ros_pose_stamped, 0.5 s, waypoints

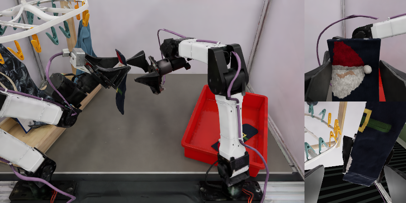R 287 19 294, -35 91 -21, -88 -40 -25, 90. L 239 53 352, 43 -71 56, -86 -51 1, 69. Camera -462 -50 712, 81 0 -59, 0 -100 0
right_pose: {position: {x: 0.2869, y: 0.0185, z: 0.2937}, orientation: {x: -0.692, y: 0.352, z: 0.469, w: 0.421}}
right_gripper: {position: 0.0899}
left_pose: {position: {x: 0.2390, y: 0.0526, z: 0.3517}, orientation: {x: 0.408, y: -0.227, z: 0.768, w: 0.438}}
left_gripper: {position: 0.0686}

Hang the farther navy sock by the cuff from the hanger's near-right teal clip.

right_pose: {position: {x: 0.3036, y: 0.0168, z: 0.3082}, orientation: {x: -0.784, y: 0.119, z: 0.138, w: 0.594}}
right_gripper: {position: 0.0900}
left_pose: {position: {x: 0.2653, y: 0.1181, z: 0.3409}, orientation: {x: 0.448, y: -0.195, z: 0.797, w: 0.354}}
left_gripper: {position: 0.0572}
